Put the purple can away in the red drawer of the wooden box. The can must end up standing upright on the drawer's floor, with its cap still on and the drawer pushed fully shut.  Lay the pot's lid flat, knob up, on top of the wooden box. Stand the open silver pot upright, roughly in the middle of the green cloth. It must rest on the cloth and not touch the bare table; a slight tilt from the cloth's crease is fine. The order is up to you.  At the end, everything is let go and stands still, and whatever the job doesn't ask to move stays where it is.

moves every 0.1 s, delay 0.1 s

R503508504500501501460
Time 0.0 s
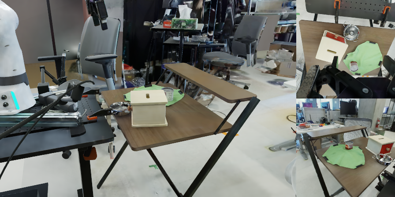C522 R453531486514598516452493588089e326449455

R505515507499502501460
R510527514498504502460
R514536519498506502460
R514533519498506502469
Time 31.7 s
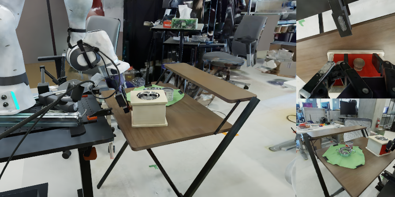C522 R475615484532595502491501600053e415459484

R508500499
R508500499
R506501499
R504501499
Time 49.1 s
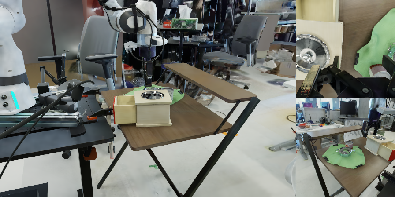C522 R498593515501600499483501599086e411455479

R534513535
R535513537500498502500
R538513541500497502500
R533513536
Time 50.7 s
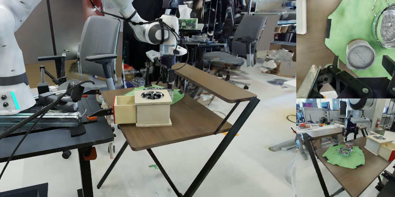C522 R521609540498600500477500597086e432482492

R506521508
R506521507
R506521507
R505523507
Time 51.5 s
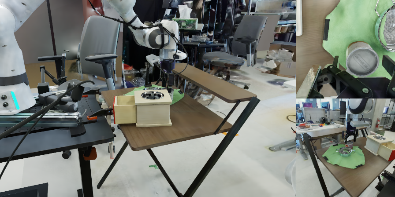C522 R521614540498600500477500597086e434486493

R505512506
R503509505
R502504502
hold
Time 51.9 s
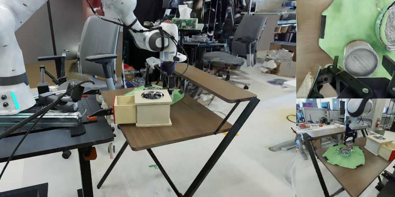C522 R522618542500600499476501597086e434488495

R500498499
R499497499
R498498499
R497498499
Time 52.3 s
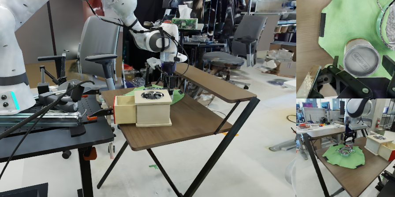C522 R523618542500600499476501597086e434488495

R497498499
R497498499
R497498499
R497498499
R497498499
R497498499
R497498500
R497499500
R497499500
R497499500
R498500500
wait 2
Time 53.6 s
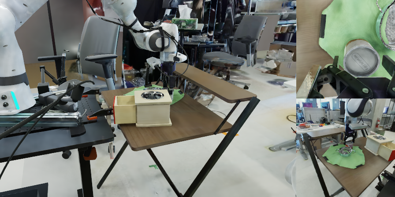C522 R522617542500600499476501597086e434488495

hold
hold
R500500500500500500460
R500500500500500500460
R500500500500500500460
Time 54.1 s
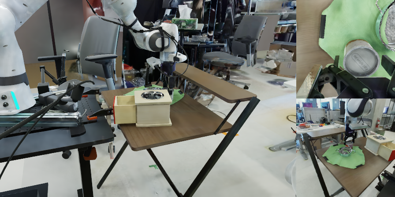C522 R522617542500600499476501597079e434488495

R500500500500500500460
R500500500500500500460
R500500500500500500460
R500500500500499500460
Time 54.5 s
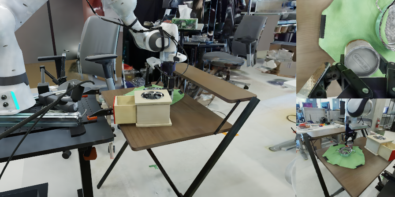C522 R522617542500600499476501597065e434488494

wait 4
R500491499
R501481499
R498464495
R494450490
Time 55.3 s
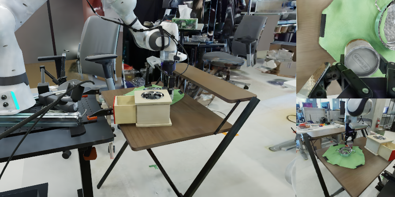C522 R523615542500600500476500597065e433486494

R482441478500502501490
R470437467500503501490
R459440456500504500490
R451444449500504500490
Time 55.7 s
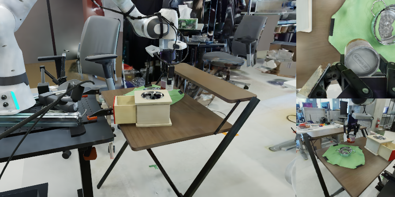C522 R520600537500600500477500597065e428475490

R451457450500504500490
R454469454500503499490
R459478459500503498490
R470487472501502498490
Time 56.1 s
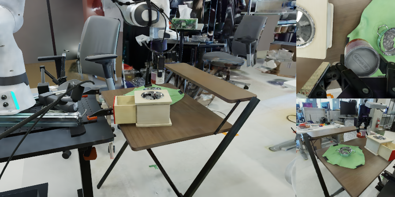C522 R507587523499600499481501598065e416459483

R473491473501502497490
R474494472502502497490
R472495468502503497490
R478495473501502497490
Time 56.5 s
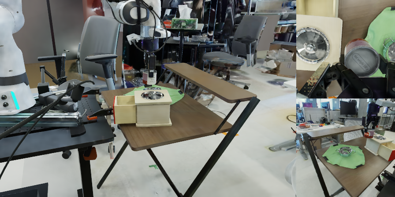C522 R498586514499600499483501599065e407453480

R478494472501502497490
R477494471501502496490
R475495467502503496490
R481495473501502496490
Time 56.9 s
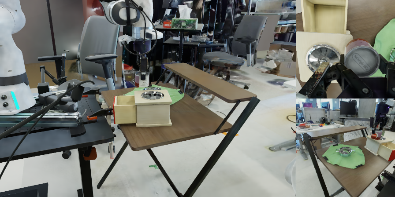C522 R488586504499600499486501599065e400448478

R480494471501502496490
R479494470501502496490
R476494466501503496490
R483494473501502496490
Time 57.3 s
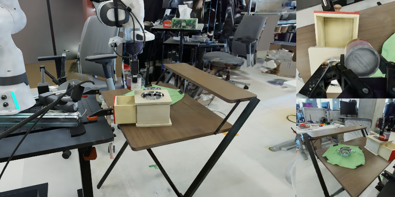C522 R481586497499600499488501599065e394445476

R484494473501502496490
R487495476501502496490
R488496477501502496490
R494496483501501496490
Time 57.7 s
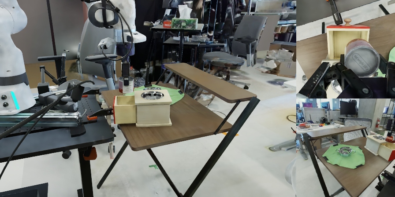C522 R473586489500600499490500600065e388443475

R500501488501501497490
R506504493501501497490
R510508495501500497490
R512509496501500497490
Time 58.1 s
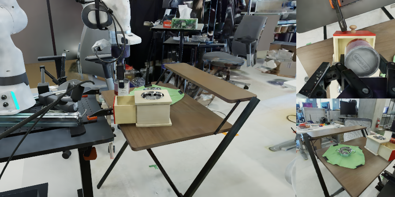C522 R469588484500600500491500600065e385442474

R513508497501500497490
R514508498
R515509499
R516510499
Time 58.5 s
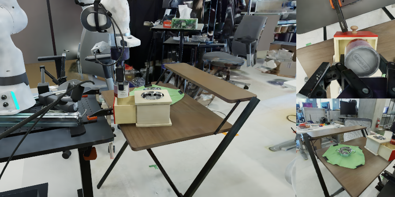C522 R469589484500600500492500600065e387442474

R517511499
R517509499
R516506499
R517503499
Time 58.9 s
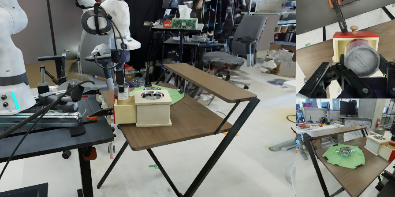C522 R469592484500600501492499600065e389443474

R517501498
R517500498
R517500498
R515501499
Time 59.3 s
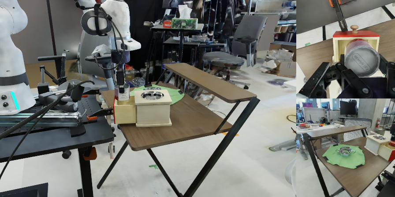C522 R470592484501600501492499600065e390443474

R511502500
R506502501
R502501501
hold
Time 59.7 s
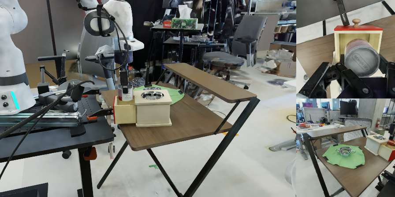C522 R474593483503600500491500600065e392444473

hold
R498499501
R498498501
R498499501
R498499501
R498499501
R498499501
R498499500
R498499500
R499499499
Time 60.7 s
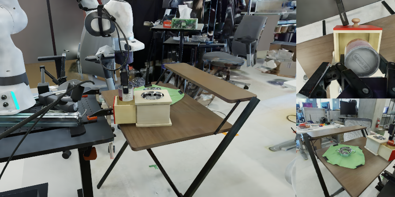C522 R474593484503600501491500600065e392444474

R499499499
R499499499
R499499499
R498499499
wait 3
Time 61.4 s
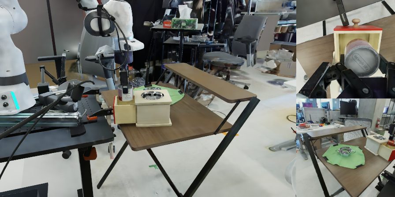C522 R474593484503600500491500600065e392444474

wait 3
R502502501
R503503501
R503506501
R504508501
R504511501
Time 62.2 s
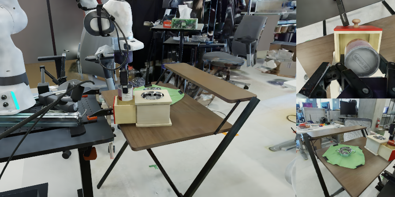C522 R473592484503600500491500600065e392444474

R504514501
R503517501
R503519502
R503521502
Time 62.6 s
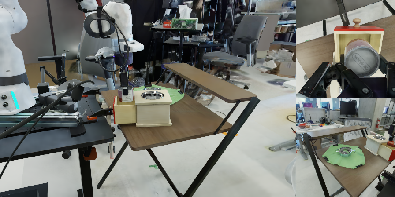C522 R474594483503600500491500600065e393445473

R502522502
R502524501
R502525501
R502527501
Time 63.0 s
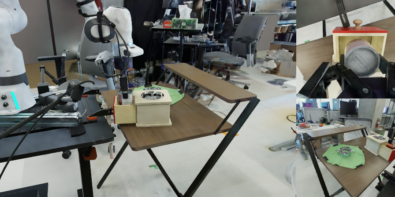C522 R473599483503600500491500600065e397446473

R503528501
R503528502
R504526502
R505522502
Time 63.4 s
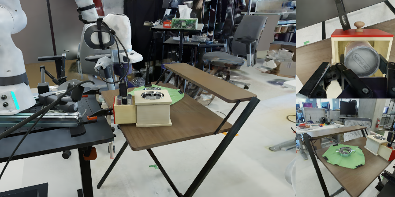C522 R472605483503600500491500600065e402449473

R507519501
R508517501
R508517501
R508515501
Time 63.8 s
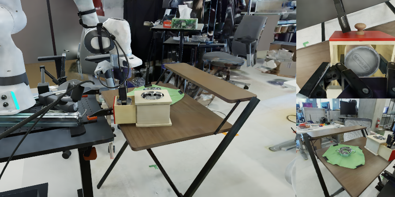C522 R472609483503600500491500600065e406451473

R507516502
R507516501
R507514501
R507512501
